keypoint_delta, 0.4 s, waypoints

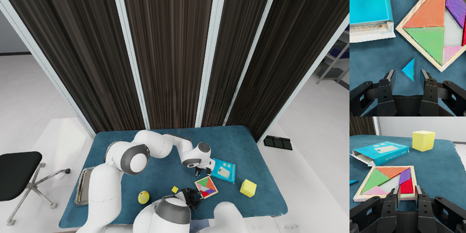R 159 1065 292, 88 35 32, 34 0 -94, 26. L 160 1052 446, 0 100 -1, -42 -1 -91, 42. Camera 1090, -1 72 69, 100 1 0

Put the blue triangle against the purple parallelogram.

R489518498494516494492516503 L500517501502501504499501495
